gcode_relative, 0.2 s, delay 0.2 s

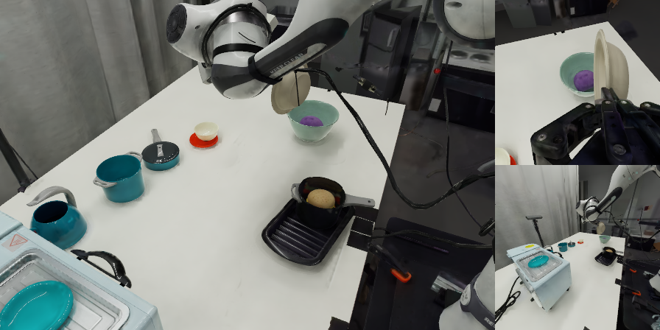R 552 -322 285, -28 -78 -57, -95 32 2, 1. Camera 257 481 682, 33 -71 -62, -91 -42 0

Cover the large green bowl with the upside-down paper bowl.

G91 G1 X-2.5 Y-13.1 Z-1.2 A3.0 B7.2 C2.9 S1.3
